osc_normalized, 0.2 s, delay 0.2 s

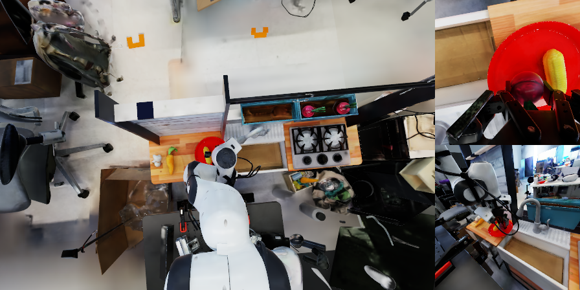R 571 -24 150, 10 6 -99, 13 99 8, 51. Camera 527 -12 1143, 9 -1 -100, -7 -100 0

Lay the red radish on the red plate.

[0.000, -0.002, 0.002, -0.002, -0.009, -0.007, 0.76]
